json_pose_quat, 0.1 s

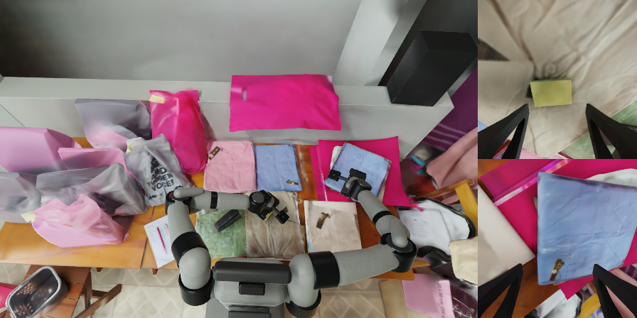R 460 -449 152, 39 -18 -90, 82 -37 43, 79. L 337 -66 87, -2 -1 -100, -76 65 1, 64. Camera -100 22 1246, 52 3 -85, 5 -100 -1
{"right": {"position": [0.460, -0.449, 0.152], "rotation": [0.185, 0.821, 0.528, 0.117], "gripper": 0.079}, "left": {"position": [0.337, -0.066, 0.087], "rotation": [0.010, 0.419, -0.908, -0.001], "gripper": 0.064}}

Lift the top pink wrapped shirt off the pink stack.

{"right": {"gripper": 0.080}, "left": {"position": [0.364, -0.043, 0.124], "rotation": [-0.007, 0.462, -0.887, 0.010], "gripper": 0.065}}
